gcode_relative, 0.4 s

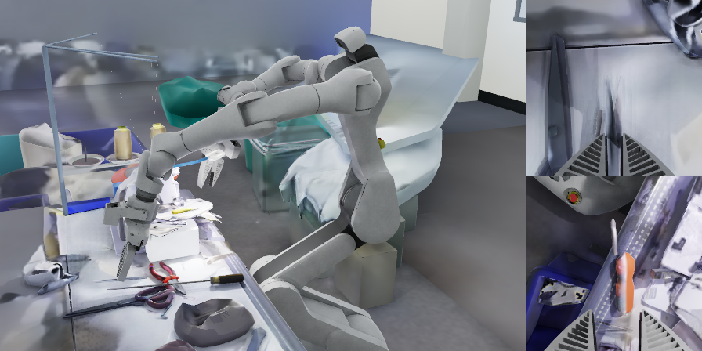R 281 -313 119, 30 -8 -95, 75 64 18, 46. L 545 212 52, 33 6 -94, 16 -99 -1, 14. Base. Camera 339 1676 871, -13 -93 -34, -99 13 0

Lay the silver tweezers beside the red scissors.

T1 G91 G1 X0.0 Y0.0 Z0.0 A0.0 B0.0 C0.0 S46.0
T2 G91 G1 X15.0 Y-5.5 Z-26.1 A-0.1 B0.0 C1.1 S0.0
